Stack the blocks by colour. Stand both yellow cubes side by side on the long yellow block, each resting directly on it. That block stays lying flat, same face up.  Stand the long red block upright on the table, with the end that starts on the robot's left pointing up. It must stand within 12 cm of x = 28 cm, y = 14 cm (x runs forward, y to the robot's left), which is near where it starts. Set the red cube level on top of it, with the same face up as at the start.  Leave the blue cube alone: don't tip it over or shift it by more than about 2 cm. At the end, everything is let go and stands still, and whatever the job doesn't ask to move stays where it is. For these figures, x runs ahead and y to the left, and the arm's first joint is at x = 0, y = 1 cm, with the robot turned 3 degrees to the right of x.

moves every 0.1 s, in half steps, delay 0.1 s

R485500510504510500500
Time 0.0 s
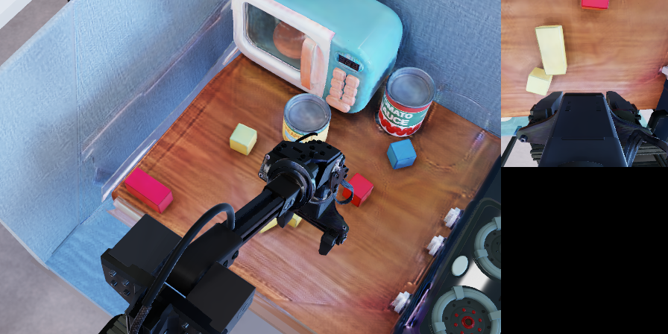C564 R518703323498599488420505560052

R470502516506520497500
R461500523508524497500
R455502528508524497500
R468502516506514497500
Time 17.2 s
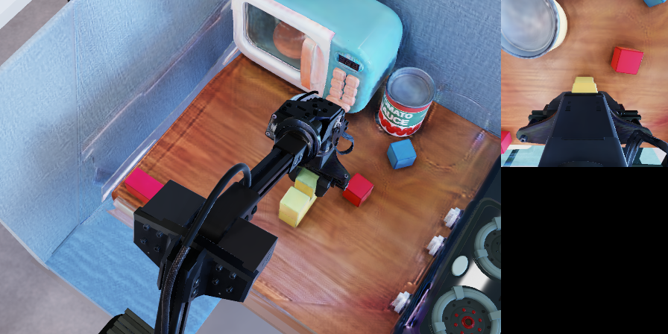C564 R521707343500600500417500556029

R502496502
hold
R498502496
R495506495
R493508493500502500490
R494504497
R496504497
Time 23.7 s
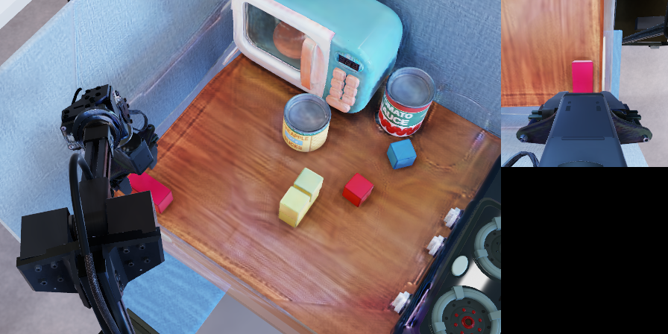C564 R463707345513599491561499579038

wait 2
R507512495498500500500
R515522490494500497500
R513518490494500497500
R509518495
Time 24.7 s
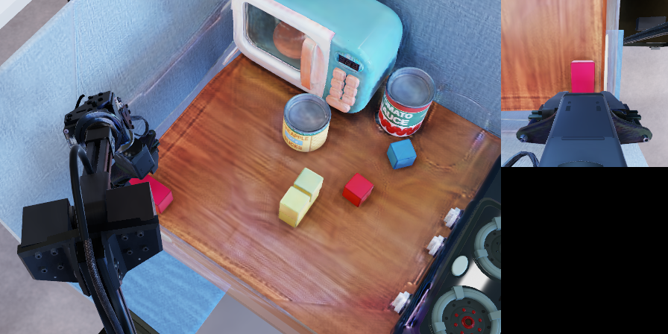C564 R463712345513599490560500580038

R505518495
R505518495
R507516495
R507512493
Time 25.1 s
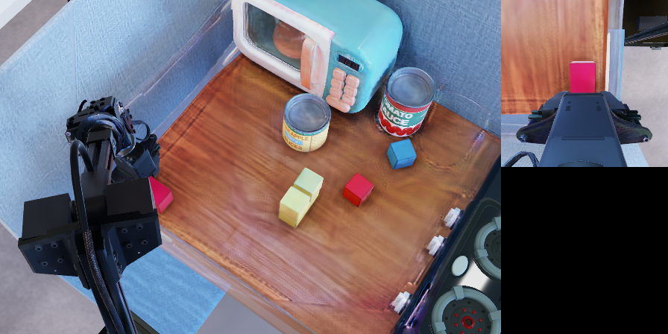C564 R463714345513599490560500580038

R507506495
R506502497
R506504497
R507502495
R505502495
R506502497
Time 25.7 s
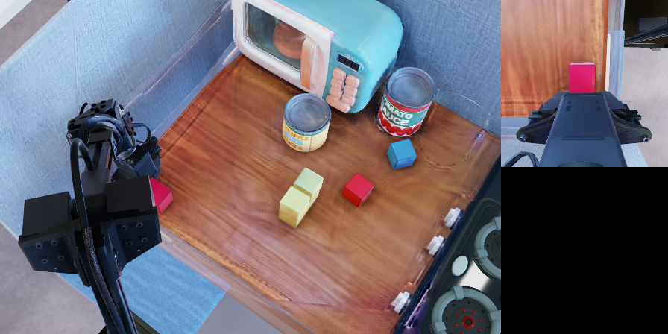C564 R464715344514599490560500580038

R504500500
hold
hold
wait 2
R500500498500500500462
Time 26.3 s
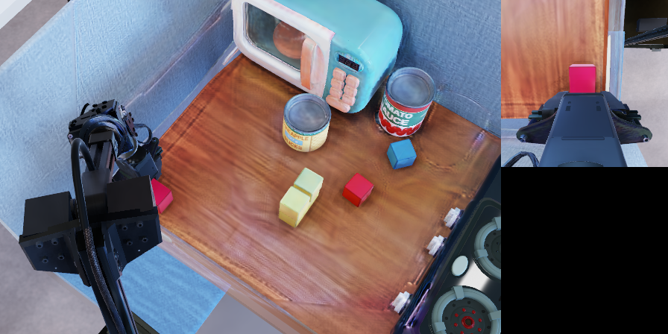C564 R464715344514599490560500580038

R500500500500500500462
R500500500500500500472
R500500500500500500472
R500500500500500500472
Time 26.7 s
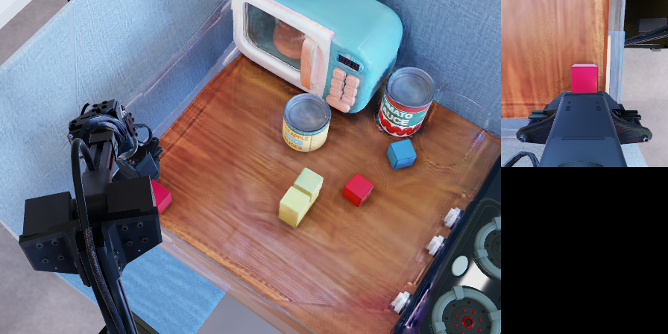C564 R464715344514599490560500580029

R500482500504502503490
R502466500507502507490
R504464503518504518490
R509466509529506525490
R515472508529508527490
R519476510529510527490
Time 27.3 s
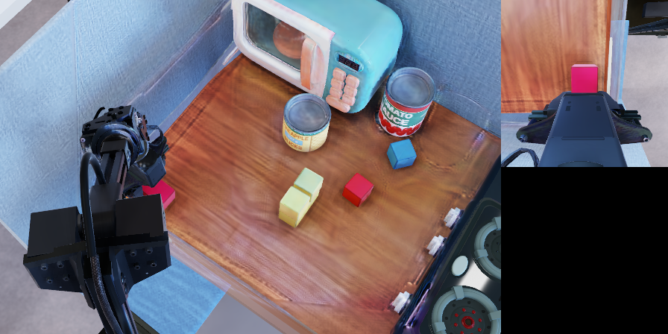C564 R466711344500600503562497579029

R522478511529510527490
R524478511531510526490
R524480511531512526490
R526482511529510527490
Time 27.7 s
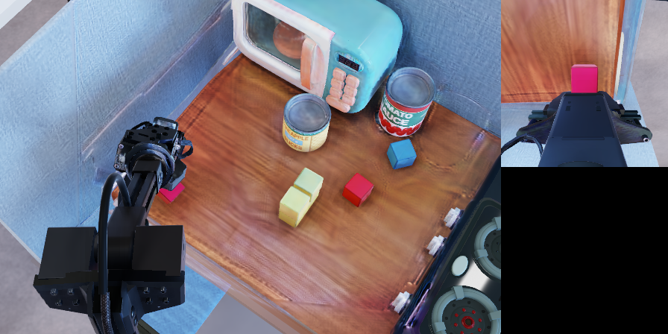C564 R469708347481595524566494575029

R528484511529510527490
R528486513529512527490
R528486513529512525490
R528488513529512525490
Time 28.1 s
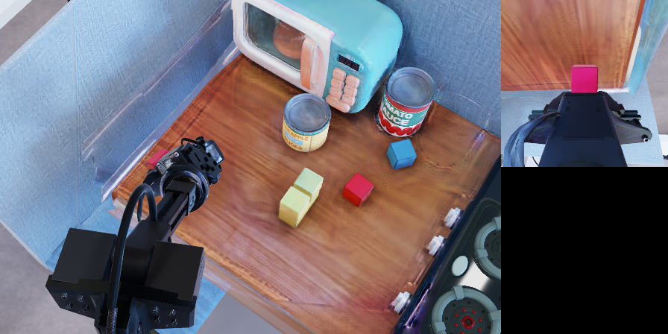C564 R474705349465582545571491570029

R530490510528512527490
R527492509528510529490
R527494509528510527490
R527496509526510527490
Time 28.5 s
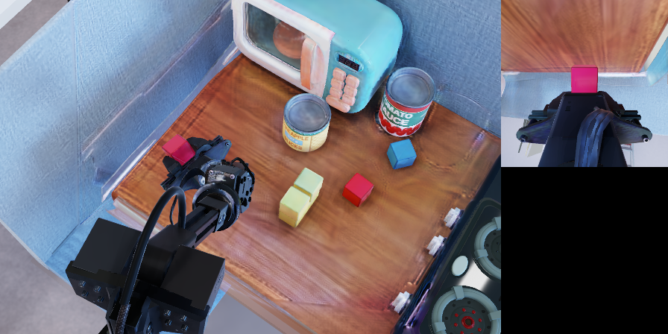C564 R479702352454562564576490564029

R528496511526510527490
R528498511528510527490
R517502506516506516490
R517502504514506514490
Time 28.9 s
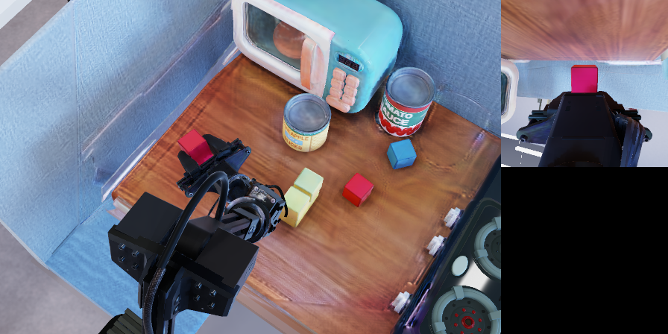C564 R483702353449544574580494559029

R515496508520504518490
R519500508518506518490
R515502506509506511490
R511504507511506511490
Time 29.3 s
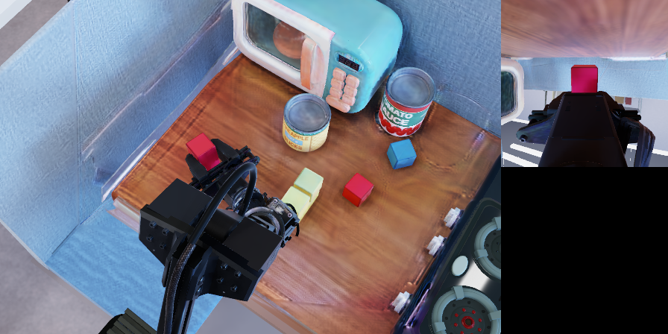C564 R485702352446531578582497558029

R511502509520504514490
R513508508520506516490
R513506508513506510490
R507500507507502505490
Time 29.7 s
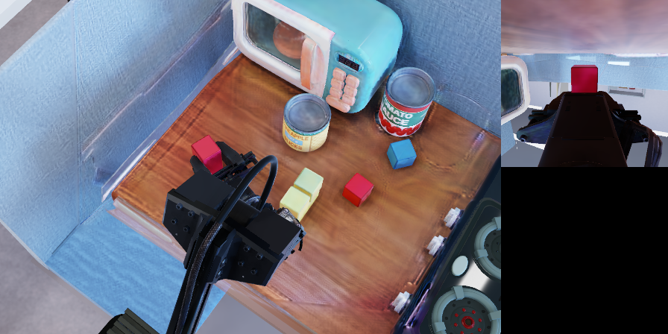C564 R486704352446518582583500555029

R507494507
R505492507
R505494507
R505494507
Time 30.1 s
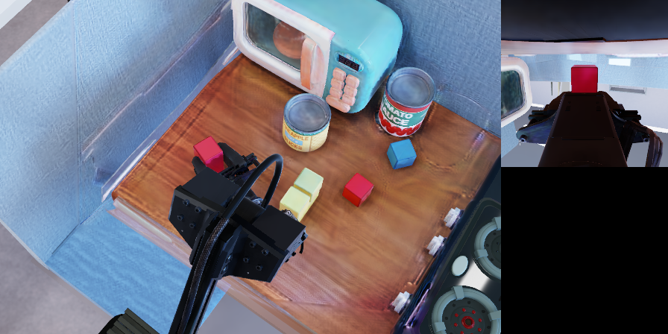C564 R487704353445517582583500555029

R503494506
hold
hold
hold
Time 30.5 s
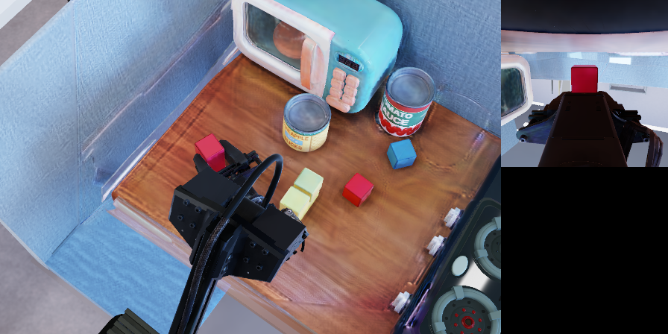C564 R487703354446516583584499555029

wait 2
R500508498498500498490
R500512500
R500514500498500498490
R500518498
R500516500
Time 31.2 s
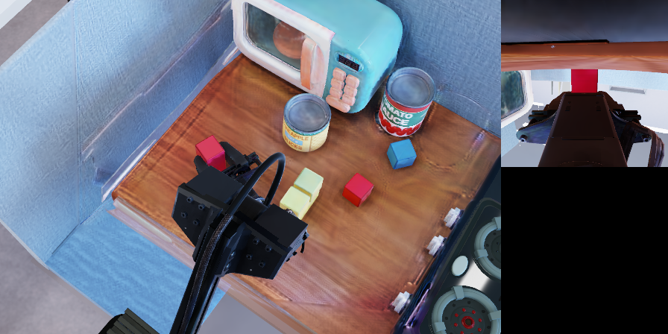C564 R487705353446517582583499555029

R498512500
R500506500
hold
hold
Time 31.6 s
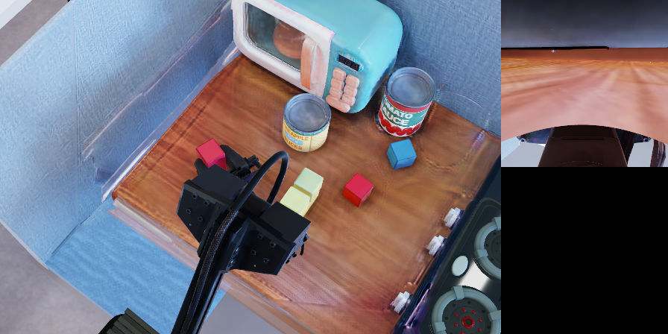C564 R487707353446517582584499555029

hold
R498502500498500500524
R498502500498500500524
R500500500498500500519
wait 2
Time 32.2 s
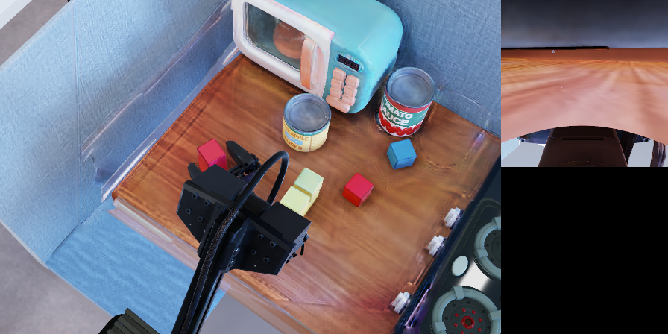C564 R487707353446517582584499555051

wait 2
R508480485
R518460470
R533442460498500496500
R542432452495500493500
